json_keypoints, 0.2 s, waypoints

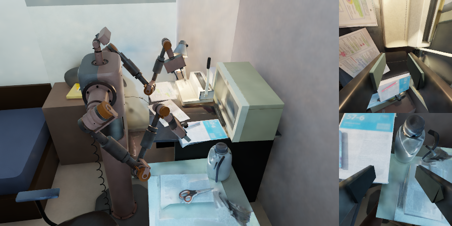R 458 -175 112, 59 7 -80, 13 -99 1, 65. L 506 359 239, 37 0 -93, 93 0 37, 35. Camera 198 -1307 1071, 11 82 -56, 99 -14 0
{"right": {"points": [386.2, -183.2, 208.1, 452.2, -132.4, 111.7, 462.9, -217.0, 112.3]}, "left": {"points": [461.7, 358.7, 351.0, 531.4, 358.6, 249.5, 480.3, 358.6, 229.3]}}

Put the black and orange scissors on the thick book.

{"right": {"points": [397.5, -215.5, 209.1, 454.0, -165.1, 106.7, 466.4, -249.7, 107.6]}, "left": {"points": [459.9, 360.6, 349.5, 529.2, 361.0, 247.8, 478.1, 360.8, 227.8]}}
